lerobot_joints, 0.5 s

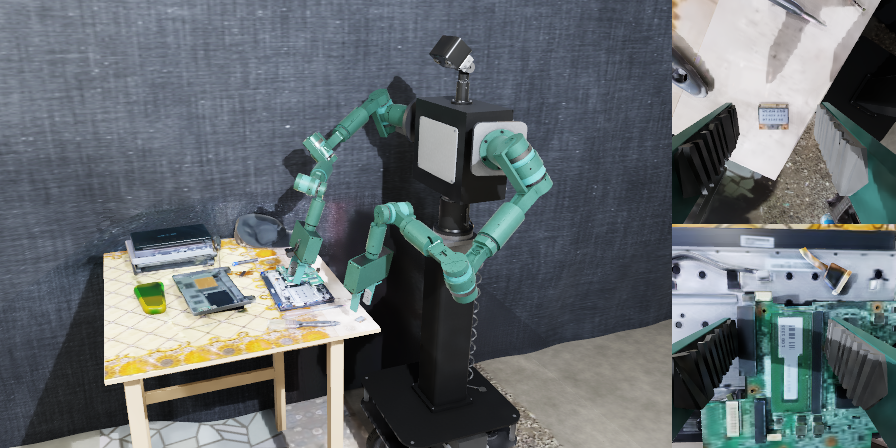R joints -27 99 28 -40 32 80 61, 506 -36 42, 32 -3 -95, -1 -100 3, 58. L joints 36 60 -23 -105 -57 87 -20, 384 233 51, 10 -20 -97, -88 -48 1, 52. Camera 991 1676 867, -32 -88 -34, -94 34 0
{"right_j1.pos": -27.2, "right_j2.pos": 99.2, "right_j3.pos": 28.2, "right_j4.pos": -40.5, "right_j5.pos": 31.7, "right_j6.pos": 79.8, "right_j7.pos": 60.8, "right_grip.pos": 72, "left_j1.pos": 35.6, "left_j2.pos": 59.8, "left_j3.pos": -23.3, "left_j4.pos": -105.4, "left_j5.pos": -57.2, "left_j6.pos": 87.2, "left_j7.pos": -20.1, "left_grip.pos": 65}

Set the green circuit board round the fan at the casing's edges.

{"right_j1.pos": -27.5, "right_j2.pos": 100.2, "right_j3.pos": 28.2, "right_j4.pos": -38.7, "right_j5.pos": 31.1, "right_j6.pos": 78.5, "right_j7.pos": 60.3, "right_grip.pos": 50, "left_j1.pos": 35.6, "left_j2.pos": 59.8, "left_j3.pos": -23.3, "left_j4.pos": -105.4, "left_j5.pos": -57.2, "left_j6.pos": 87.2, "left_j7.pos": -20.1, "left_grip.pos": 63}
